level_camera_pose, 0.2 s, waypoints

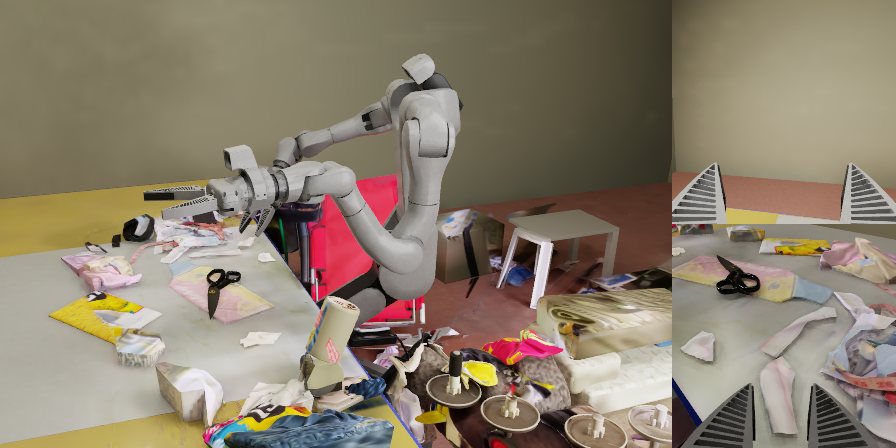R -280 767 2041, -36 63 -69, -89 0 46, 54. L -349 412 1239, -87 0 -50, -50 0 87, 119. Base. Camera 810, 0 34 94, 100 0 0
R430692760464563431411500546054 L413603560413500450450500587119 B500500500

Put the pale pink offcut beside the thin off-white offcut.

hold
